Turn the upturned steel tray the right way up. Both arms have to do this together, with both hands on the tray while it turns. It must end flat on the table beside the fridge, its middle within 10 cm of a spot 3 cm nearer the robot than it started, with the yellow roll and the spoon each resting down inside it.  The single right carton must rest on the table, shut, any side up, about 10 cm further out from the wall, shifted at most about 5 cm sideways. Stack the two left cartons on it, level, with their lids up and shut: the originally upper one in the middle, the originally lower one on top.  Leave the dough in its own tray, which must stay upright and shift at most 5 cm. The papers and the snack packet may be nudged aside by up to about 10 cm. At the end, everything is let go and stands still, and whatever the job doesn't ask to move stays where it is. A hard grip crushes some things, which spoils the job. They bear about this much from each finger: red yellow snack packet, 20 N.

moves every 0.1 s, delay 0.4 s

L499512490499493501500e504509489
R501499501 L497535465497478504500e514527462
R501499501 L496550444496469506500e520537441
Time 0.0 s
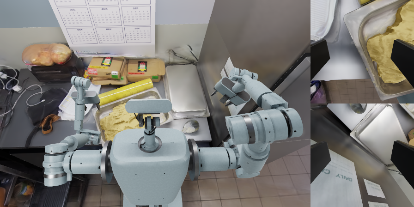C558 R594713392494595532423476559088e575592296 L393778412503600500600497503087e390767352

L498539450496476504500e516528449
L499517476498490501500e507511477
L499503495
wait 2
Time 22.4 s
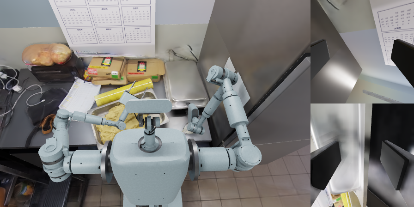C558 R563790425490554584506584447057e594672397 L478755449545470584413465535087e368733375

R501496503
R501498502e495499500
R501498502e495499500
R500499502
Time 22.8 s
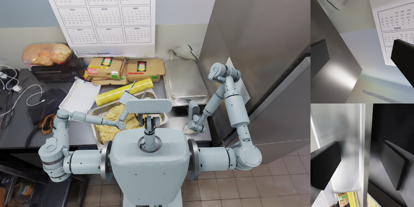C558 R563783428490551585505586449057e594667397 L478755449545470584413465535087e368733375

R501499502
R501499502
R501499502
R501498502
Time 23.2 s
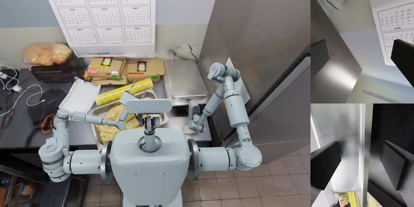C558 R563783428490551585506586449057e594666396 L478755449545470584413465535087e368733375

R501497500502501500460
R501495497504501500460
R500493498506500501461
R500500500500500500500
R500500500500500500512
R502488507506500500511
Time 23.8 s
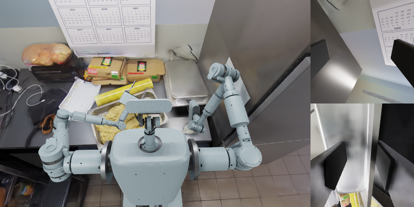C558 R564783427491550586505587450031e593667397 L478755449545470584413465535087e368733375

hold
hold
hold
hold
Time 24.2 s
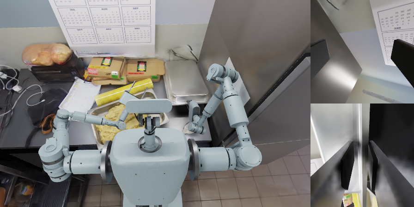C558 R564780428491546589504589455024e593669397 L478755449545470584413465535087e368733375

R500497501503500500476
R500495502506500500476
R500496501505500500489
R500496501504500500490
R500495502503500500490
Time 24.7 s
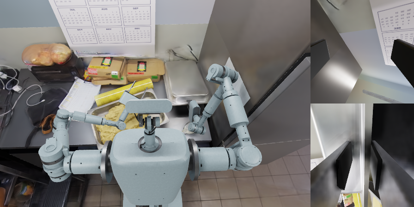C558 R564779428491544590504590457011e592670397 L478755449545470584413465535087e368733375

R500496502503500500490
R500498501
hold
hold
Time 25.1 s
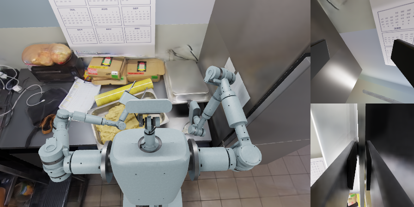C558 R564777429491538592503593462010e591674398 L478755449545470584413465535087e368733375

hold
R497500495501501500491
R494500490502502500491
R493502488502502500491
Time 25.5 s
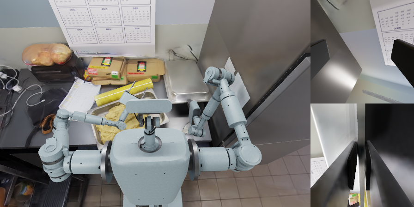C558 R564777429490536593503593464009e590675398 L478755449545470584413465535087e368733375

R493502487502502501492
R493502486503502501492
R493503486503502500492e498524501
R495503490e504517500
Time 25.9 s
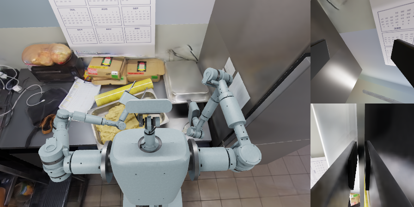C558 R563776427492533594502595468009e589678398 L478755449545470584413465535087e368733375

R495501491499501501492
R493498490499502500492
R491498490499502500492
R491498489499502501492
